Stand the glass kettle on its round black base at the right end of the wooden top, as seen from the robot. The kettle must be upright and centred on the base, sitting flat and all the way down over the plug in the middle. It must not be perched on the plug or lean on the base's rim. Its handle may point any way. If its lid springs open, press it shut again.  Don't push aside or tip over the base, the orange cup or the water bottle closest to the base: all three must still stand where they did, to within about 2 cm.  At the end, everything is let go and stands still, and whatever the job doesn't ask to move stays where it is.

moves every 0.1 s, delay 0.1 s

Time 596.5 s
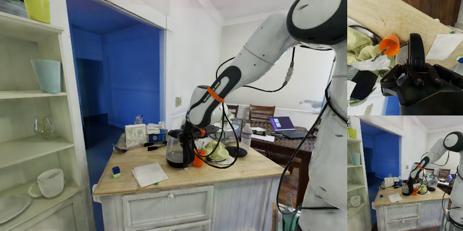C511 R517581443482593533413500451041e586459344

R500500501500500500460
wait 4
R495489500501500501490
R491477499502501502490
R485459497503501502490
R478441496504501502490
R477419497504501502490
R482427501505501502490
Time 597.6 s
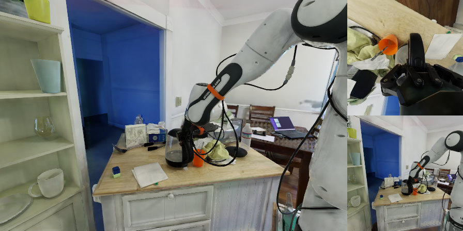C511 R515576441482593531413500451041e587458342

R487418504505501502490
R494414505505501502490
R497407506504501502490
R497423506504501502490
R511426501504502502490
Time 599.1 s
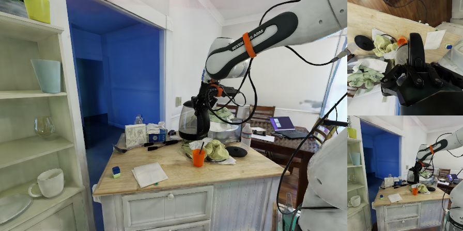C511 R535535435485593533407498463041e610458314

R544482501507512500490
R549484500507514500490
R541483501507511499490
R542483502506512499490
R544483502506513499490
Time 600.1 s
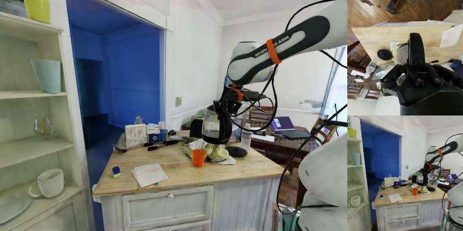C511 R564539433494594535401499487041e614462302

R536486523507508499490
R535487529508507499490
R534488534507506499490
R538490540507505498490
R532489536507504498490
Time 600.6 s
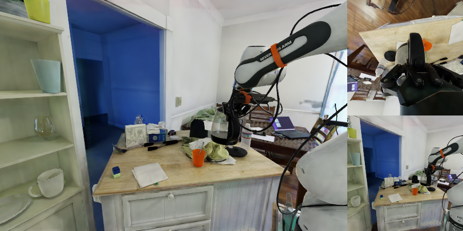C511 R577542438497594535400497497041e614461302

R534488539507503497490
R536487542507503497490
R540487545507504496490
R534485541506503496490
R535487542506503496490
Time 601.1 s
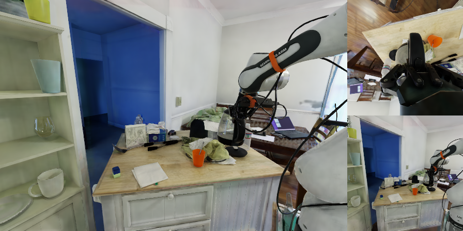C511 R588547446498593536400497503041e612459308

R535488544506503496490
R539490547506503496490
R533488541506502496490
R529494544506502497490
R524498545506502497490
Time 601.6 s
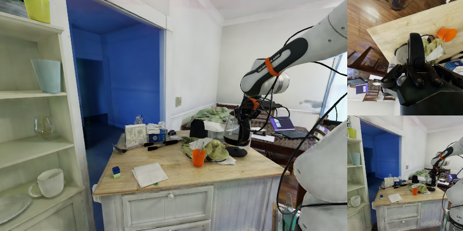C511 R599551454501593536400498508041e609458318

R521501546506501498490
R518501544505501498490
R514499542505500498490
R511495538505500498490
R507491535506499498490
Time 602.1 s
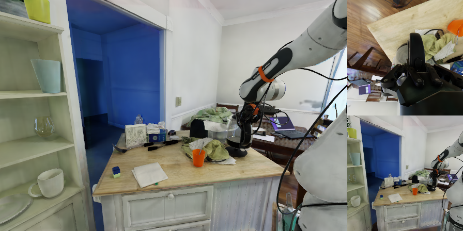C511 R606558463503593536401499512041e606457329

R505488532506499499490
R504486529506499499490
R504485527506499499490
R504485527506499499490
R504485526506499499490
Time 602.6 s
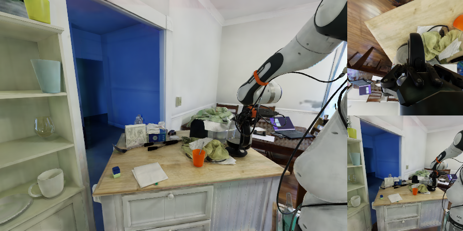C511 R608562467504593536401500513041e604457336

R504485526506499499490
R503483524506498499490
R502481522506498499490
R502479520506498499490
R501478519506498499490
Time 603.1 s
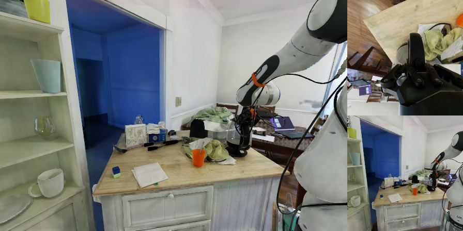C511 R609564469504593536401500513041e603457339

R501478518506498499490
R501478518506499499490
R501481515505499499490
R501487510503499499490
R500494504
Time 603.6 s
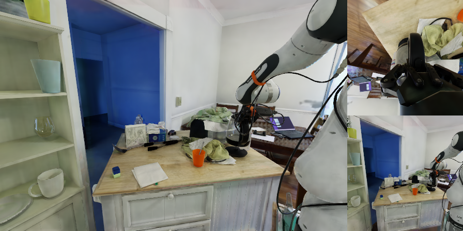C511 R609560473505592540401500512041e603457339

hold
R500502498
R501502498
R501502498
R501512497
R500522496498499500490
R500530496
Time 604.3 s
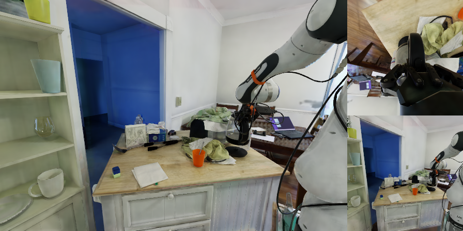C511 R609559474505591540401500511041e603457340

R499533497498499501490
R499524499
R498519500
R498516500
R498511500
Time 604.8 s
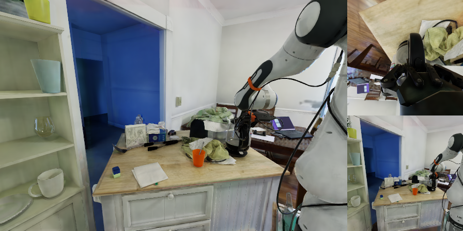C511 R609569473505592538400501510041e601458344

R499511499
R499511498
R499511498
R499509498
R499510498
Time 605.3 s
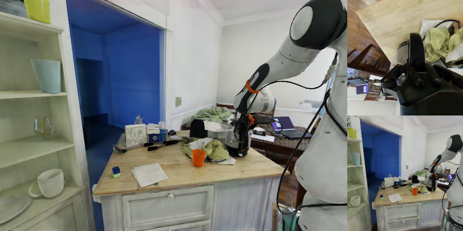C511 R609572474505592538400501510041e600459347

R499510498
R499511498
R499510498
R499507498
R499506497
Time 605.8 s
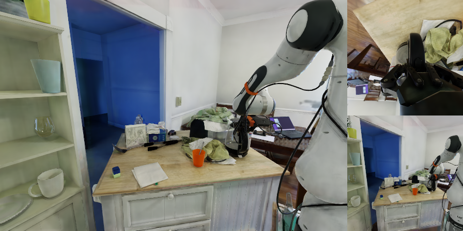C511 R609575474504592538400501509041e599459349

R499506497
R499506497
R499505497
R499505497
R499505497
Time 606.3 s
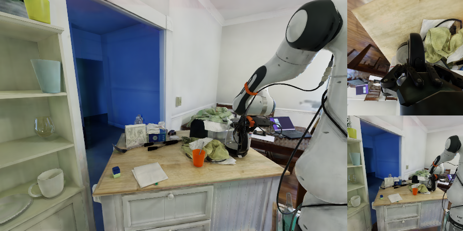C511 R609575474504592539400500510041e599459349

R499505497
R499505497
R499505497499501500526
R499505497498501500526
R499505497498501500526
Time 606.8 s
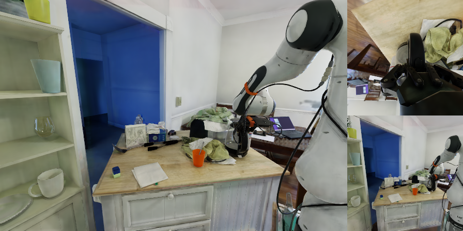C511 R609575474504592540400500510044e599459349

R499507495497501500519
R500507494497501500511
R500506495
R500505495
R500504497
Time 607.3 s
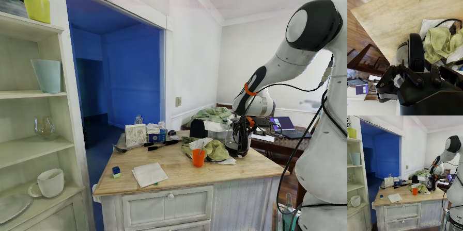C511 R609576474504592539400500510067e599459349

R500502498
hold
hold
hold
hold
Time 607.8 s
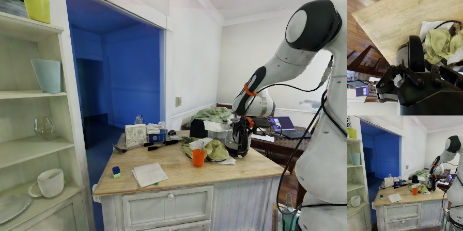C511 R609577473504593538401500511067e599459349

R500486496
R500474491
R499455483
R499440476
R499435473
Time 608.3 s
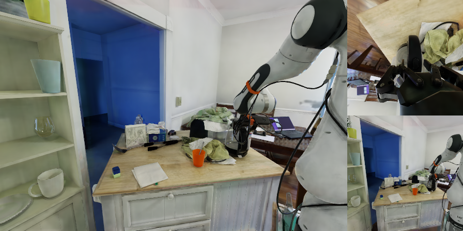C511 R608571471506593537401502511067e600458344

R500436471
R499456477
R499476484
R499492490
R500501493
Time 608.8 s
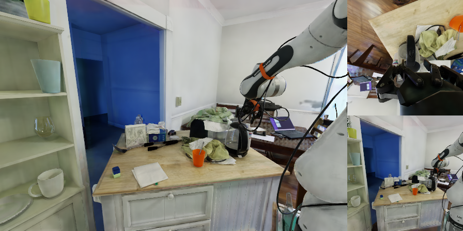C511 R608553465504592538401500511067e607457329

R500503495
R500502496
R501500497
R501499498
R500498499
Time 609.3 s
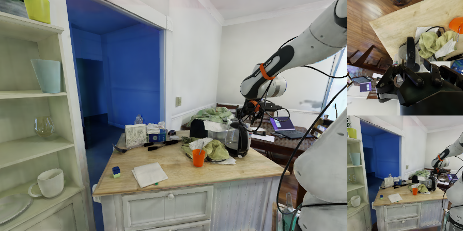C511 R608554464504593537401500511067e607457328

R500498499
hold
hold
hold
hold
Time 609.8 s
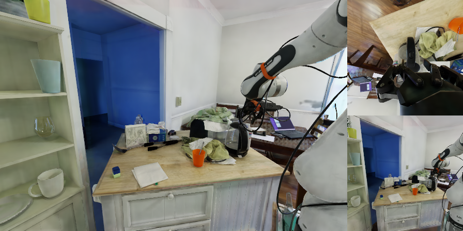C511 R608553463504593537401500511067e607457327

hold
hold
hold
hold
hold
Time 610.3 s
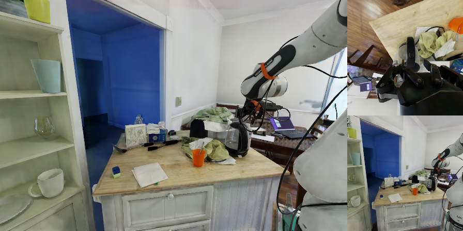C511 R608553463504593538401500511067e607457327

hold
hold
hold
hold
hold
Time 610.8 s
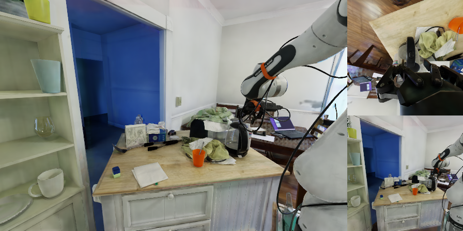C511 R608553463504592538401500511067e607457327

hold
hold
hold
hold
hold
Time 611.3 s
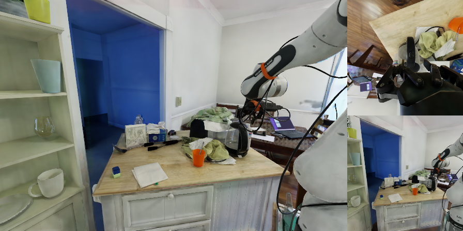C511 R608553463504592538401500511067e607457327

done
